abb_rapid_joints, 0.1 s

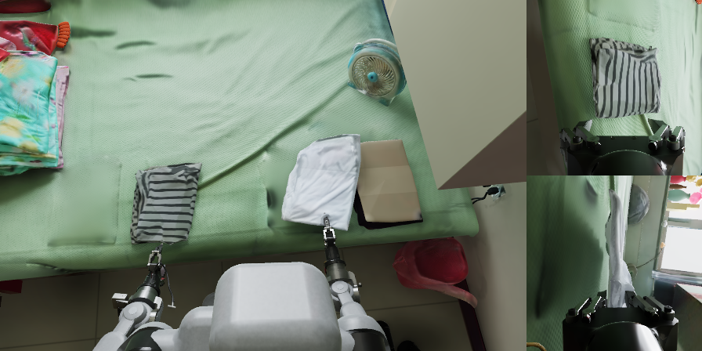R joints -83 67 14 80 -73 -12 28, 439 -252 90, 98 7 -17, 16 13 98, 26. L joints 116 -45 -32 -123 -130 -18 -12, 302 323 150, 74 -2 -67, 67 -3 74, 87. Camera 24 -25 1504, 38 0 -92, -3 -100 -1
T_ROB_R: MoveAbsJ [-83.4,67.3,13.8,80.0,-73.1,-12.1,27.7], vmax, fine, tool0;
T_ROB_R: g_MoveTo 26.0;
T_ROB_L: MoveAbsJ [116.1,-44.6,-32.4,-122.5,-130.4,-18.4,-12.0], vmax, fine, tool0;
T_ROB_L: g_MoveTo 87.3;

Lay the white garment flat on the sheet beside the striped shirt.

T_ROB_R: MoveAbsJ [-81.2,67.8,11.8,79.0,-72.6,-8.5,27.9], vmax, fine, tool0;
T_ROB_R: g_MoveTo 0.0;
T_ROB_L: g_MoveTo 87.0;
